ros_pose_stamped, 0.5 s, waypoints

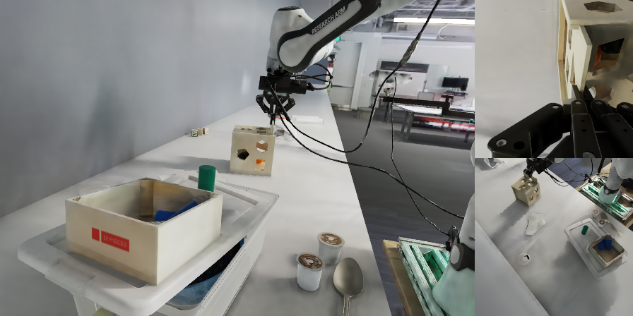R 498 -387 179, 8 -32 -94, 98 20 1, 4. Camera 354 611 341, 24 -93 -29, -96 -27 7
pose: {position: {x: 0.4977, y: -0.3872, z: 0.1792}, orientation: {x: 0.623, y: 0.764, z: -0.103, w: 0.133}}
gripper: {position: 0.0041}

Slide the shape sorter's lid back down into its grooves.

pose: {position: {x: 0.5023, y: -0.3925, z: 0.1594}, orientation: {x: 0.624, y: 0.762, z: -0.100, w: 0.141}}
gripper: {position: 0.0000}
